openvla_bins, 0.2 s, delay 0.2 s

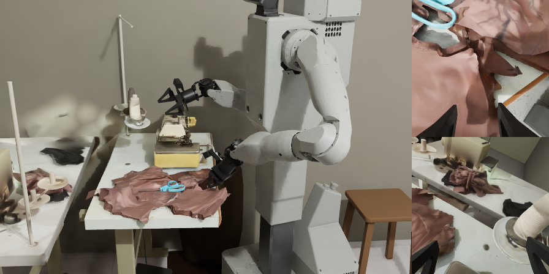R -183 -132 2094, -89 41 -17, -41 -60 69, 89. L 29 185 1921, -48 66 57, 55 -28 79, 41. Camera 886, 0 -94 -34

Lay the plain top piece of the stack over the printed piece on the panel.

128 128 128 128 128 128 253 129 129 129 129 129 129 0
